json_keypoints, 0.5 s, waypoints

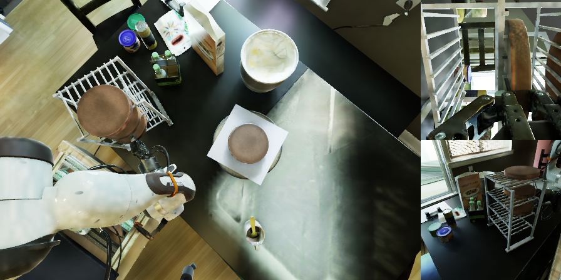R 332 -39 200, 43 90 -2, 1 1 100, 17. Camera 430 -375 968, 7 9 -99, 54 -84 -4
{"arm": {"points": [280.9, -147.6, 201.9, 332.3, -39.5, 181.5, 332.6, -39.0, 218.3]}}

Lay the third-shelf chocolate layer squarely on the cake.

{"arm": {"points": [264.0, -171.6, 213.1, 321.2, -65.3, 200.5, 320.5, -67.0, 237.6]}}
